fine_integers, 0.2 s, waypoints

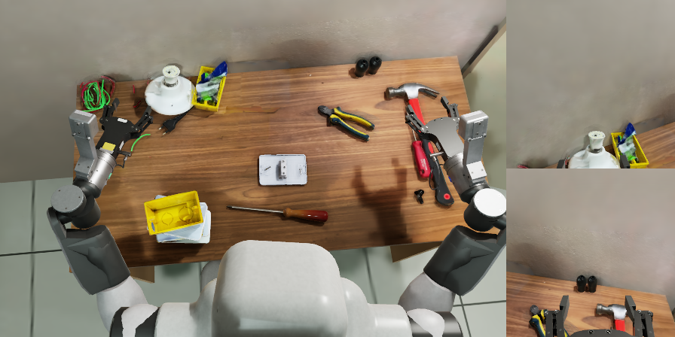R 470 -330 222, 94 25 -24, 26 -96 2, 70. L 467 324 208, 93 -26 -27, -26 -97 2, 70. Camera 36 40 1146, 30 1 -95, 2 -100 -1
47042,-32969,22241,-23425,-3305,-18335,7040,46730,32415,20753,23554,-2926,17761,7040

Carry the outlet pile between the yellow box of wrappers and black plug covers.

44997,-30000,21241,-23164,-4377,-17797,7040,44715,33385,19753,23554,-2926,17761,7040
